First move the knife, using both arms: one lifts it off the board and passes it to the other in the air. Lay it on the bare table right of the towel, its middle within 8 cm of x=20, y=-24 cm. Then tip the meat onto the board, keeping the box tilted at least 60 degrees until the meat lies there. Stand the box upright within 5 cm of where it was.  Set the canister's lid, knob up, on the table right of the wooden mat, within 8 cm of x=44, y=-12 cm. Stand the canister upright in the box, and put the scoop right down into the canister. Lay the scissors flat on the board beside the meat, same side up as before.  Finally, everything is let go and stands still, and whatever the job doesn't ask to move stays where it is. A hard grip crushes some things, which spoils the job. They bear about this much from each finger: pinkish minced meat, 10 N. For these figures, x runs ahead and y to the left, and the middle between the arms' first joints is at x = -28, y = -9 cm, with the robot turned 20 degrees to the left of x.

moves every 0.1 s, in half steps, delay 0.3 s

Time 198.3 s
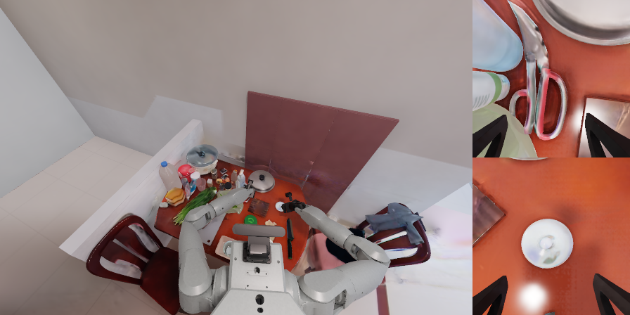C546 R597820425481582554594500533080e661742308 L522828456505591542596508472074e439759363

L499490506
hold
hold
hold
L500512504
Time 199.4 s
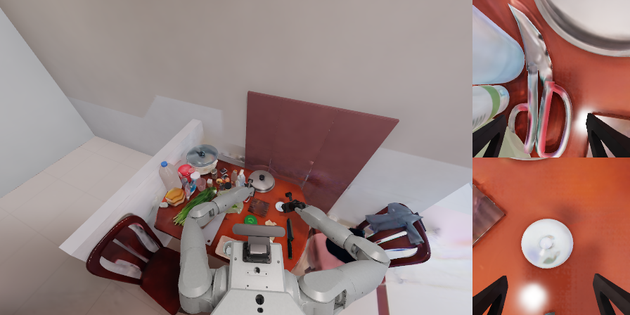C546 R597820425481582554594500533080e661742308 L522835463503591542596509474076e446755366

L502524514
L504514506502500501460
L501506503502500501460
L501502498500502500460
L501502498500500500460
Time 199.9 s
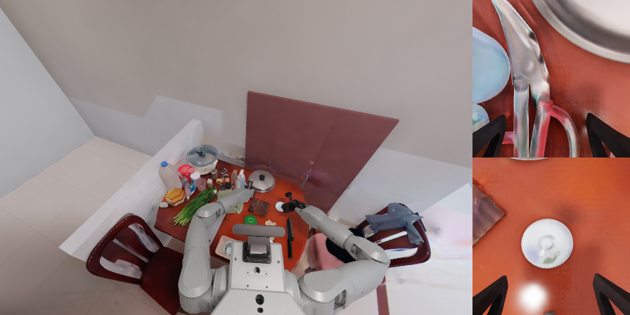C546 R597820425481582554594500533080e661742308 L523844466503591542596509474069e453757367

L498504499500500500460
L498502499500500500460
L505474494
L514446489
L531416478
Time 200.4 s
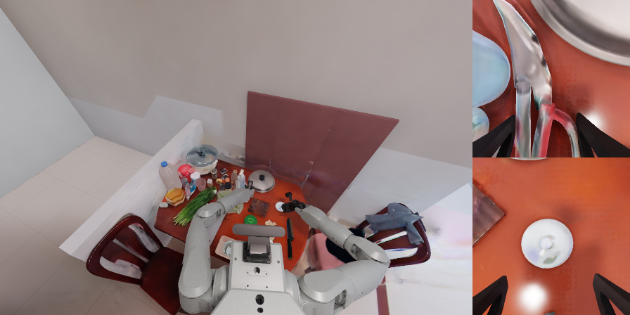C546 R597820425481582554594500533080e661742308 L523844466503590543596509474056e453757367

L530398479
L522408487
L517430488
L506466492
L498488499e492482507
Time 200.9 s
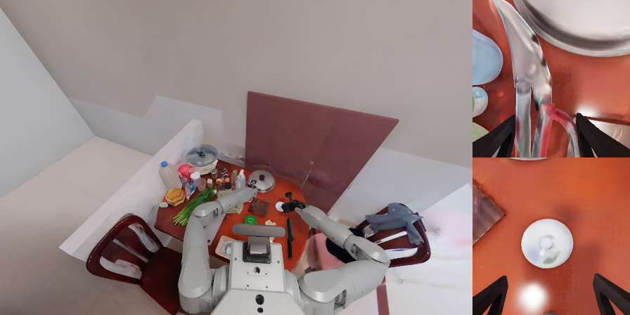C546 R597820425481582554594500533080e661742308 L530831460504591542596509473056e449754368

L496496504e496484507
L496490509
L496486512
L497488510
L497494505
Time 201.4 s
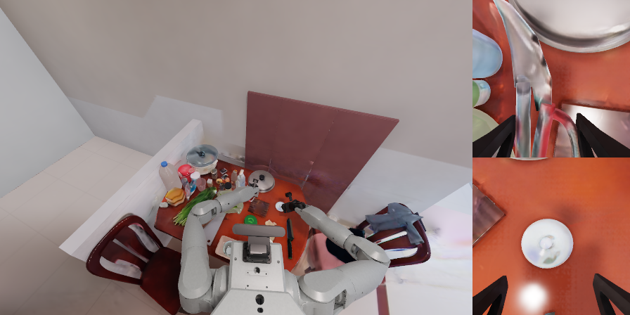C546 R597820425481582554594500533080e661742308 L532826457503591541596509472056e447751369

L497498501
L497498501
L497500501
hold
hold
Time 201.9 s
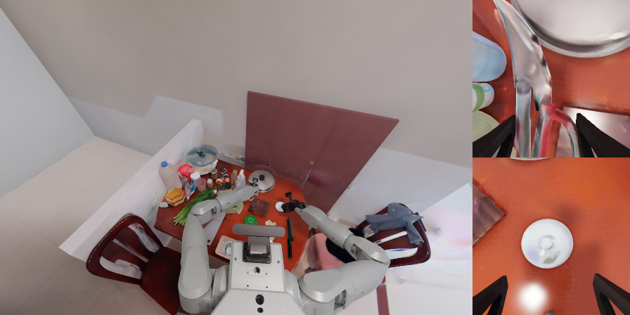C546 R597820425481582554594500533080e661742308 L531824458503591542596509472056e447751369

hold
L501498489
L500494482500504500490
L497488461498508499490
L489484445498510499490e445474502
L486482435500510500490e436470499
L482474437502512501490
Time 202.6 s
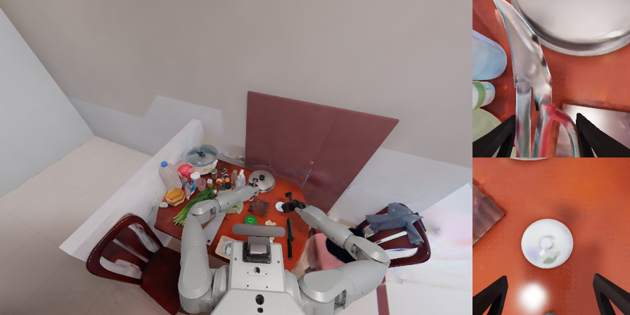C546 R597820425481582554594500533080e661742308 L531823456504590542595509471056e444750369

L485468441500510500490
L485472437500512500490
L482480433500512500490
L477484433500512500490e445478489
L471486437499512502490e445476489
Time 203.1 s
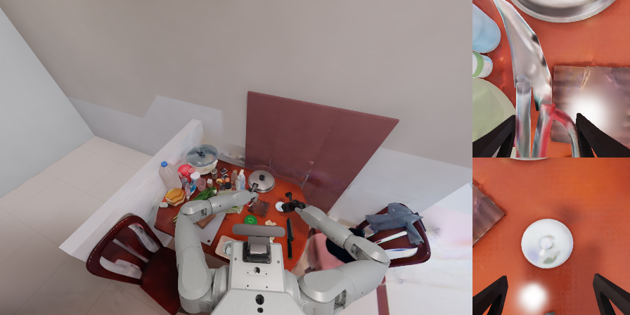C546 R597820425481582554594500533080e661742308 L529817439509591541592508461056e430746367

L469484440500512500490
L468482444501510498490
L462490441500510500490
L459496439499512502490
L454498439499512502490
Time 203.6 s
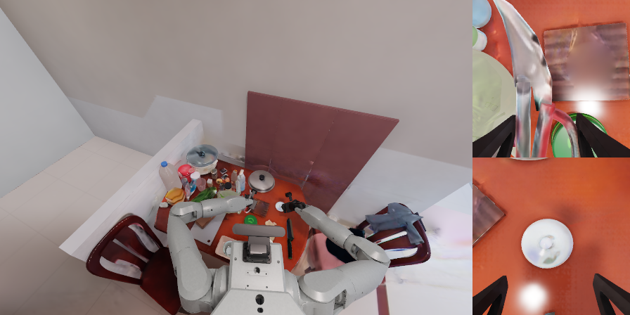C546 R597820425481582554594500533080e661742308 L524813423514591540587508452056e417742363

L454496439500512500490
L452496440500512500490
L452498440499512502490
L452500438499512502490e444508450
L454500439499512502490e444510446
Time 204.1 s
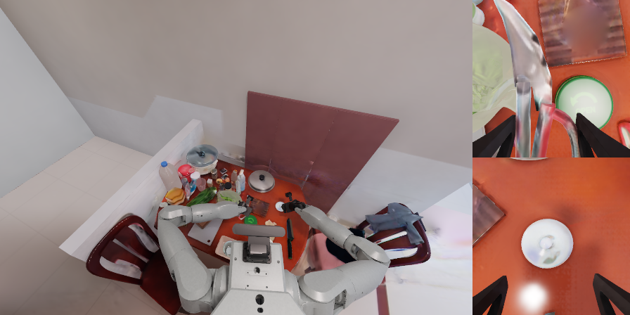C546 R597820425481582554594500533080e661742308 L515813410517590539583508444056e405740357

L454504435497510501490
L450512430495510502490
L450506439497510501490
L446504451500508500490e446500438
L444506456499508502490e448502434
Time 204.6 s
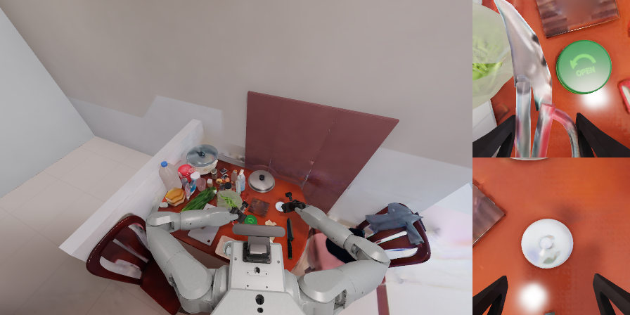C546 R597820425481582554594500533080e661742308 L505811396521590538577509436056e392739346

L439516456497506501490
L437520455496506503490
L434516467
L432516475499502502490
L429516485e458490432
